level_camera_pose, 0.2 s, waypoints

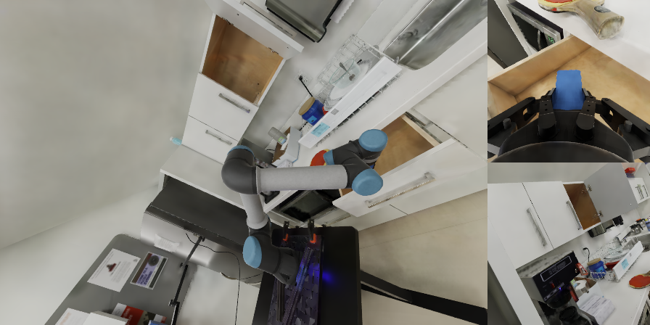R 27 636 703, -30 70 65, 92 2 39, 45. Camera 571, -30 16 94, 47 88 0
R507659426470570565592502539045

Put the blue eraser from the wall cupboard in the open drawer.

R504675431458566562583501556005
